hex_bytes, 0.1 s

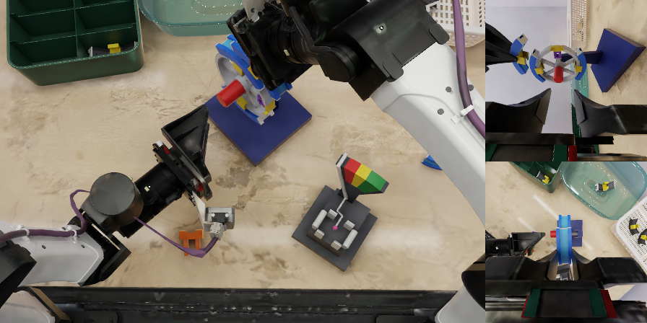R 23 578 346, -44 75 49, 74 -1 67, 30. L -65 695 306, 75 4 67, -3 100 -2, 50. Camera 848, -1 94 33, 100 1 0

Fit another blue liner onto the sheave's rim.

7FC7FE7FF800800800CFD7EE81B80F80080080069D
